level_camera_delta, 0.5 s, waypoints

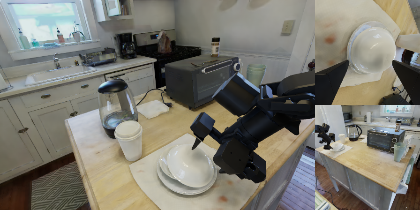R 107 325 308, -49 83 28, -71 -56 41, 86. Camera 409, -4 46 89, 100 9 0

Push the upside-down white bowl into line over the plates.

R498518502500500500500
